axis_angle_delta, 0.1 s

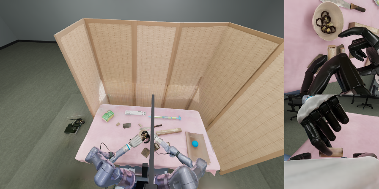R 351 29 136, -33 88 -35, 93 36 0, 79, tips -14 79 131, -22 145 139, -28 80 91, -40 81 72, -56 80 65. L 340 50 127, 22 -54 -81, 28 -76 58, 20, tips 28 95 108, 52 117 129, 42 81 77, 52 80 59, 66 80 48. Camera -103 27 1233, 69 4 -72, 8 -100 2

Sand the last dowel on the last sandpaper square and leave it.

right position: -0.3 0.8 -0.3; gripper: 7.0; thumb: 0.0 0.2 -0.2; index: 0.0 -0.3 0.0; middle: 0.0 0.0 0.0; ring: 0.0 0.0 0.0
left position: 0.0 0.0 0.0; rotation: 0.55 -0.07 0.83 0.2; gripper: 0.0; thumb: 0.0 0.0 0.0; index: 0.0 0.0 0.0; middle: 0.0 0.0 0.0
